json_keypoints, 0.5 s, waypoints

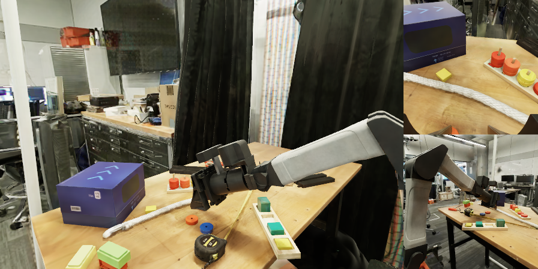R 510 88 45, 90 15 -41, 17 -99 0, 51. Camera 67 476 393, 72 -66 -23, -68 -73 -2
{"arm": {"points": [401.9, 69.6, 94.6, 503.4, 123.1, 44.7, 515.6, 53.2, 44.9]}}

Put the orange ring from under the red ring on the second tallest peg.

{"arm": {"points": [375.4, 86.5, 98.2, 475.1, 145.7, 51.2, 491.0, 77.2, 51.2]}}
